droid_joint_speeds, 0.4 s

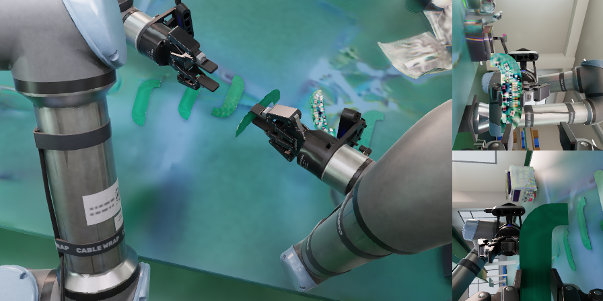R joints -48 -121 -146 75 107 85, 419 -3 187, 50 84 -20, -9 -18 -98, 32. L joints -74 -130 -84 -155 45 96, 469 99 209, -47 -87 11, 5 10 99, 51. Camera -2 3 861, 44 5 -89, 20 -98 4

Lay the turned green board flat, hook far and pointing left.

[-0.02, -0.01, 0.01, -0.01, 0.03, -0.01, 0.80, -0.07, 0.00, -0.02, 0.01, -0.08, 0.05, 0.42]
